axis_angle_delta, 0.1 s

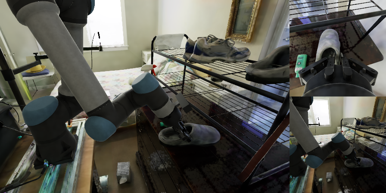R 526 -169 81, 56 -11 -82, -20 -98 0, 18. Camera 268 -540 473, 22 87 -45, 97 -26 -3

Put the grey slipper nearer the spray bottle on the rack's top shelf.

position: -0.2 0.0 0.1; rotation: 0.63 -0.52 0.57 0.1; gripper: 0.0
